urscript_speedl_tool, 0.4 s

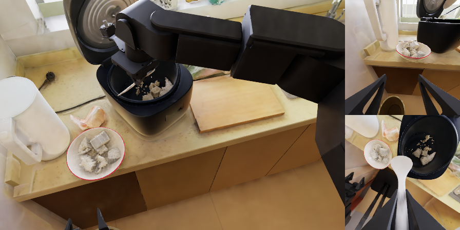R -80 446 406, -11 99 8, 63 1 78, 16. L -227 683 138, -33 24 91, 94 0 34, 70. Camera 773, 0 83 56, 100 0 0

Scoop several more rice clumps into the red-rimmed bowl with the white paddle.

speedl(in_tool([-0.003, 0.141, 0.082, -0.07, -0.09, 0.33]), a=5) # right
rq_move(255) # right
speedl(in_tool([0.000, 0.000, 0.000, 0.00, 0.00, 0.00]), a=5) # left
rq_move(75) # left
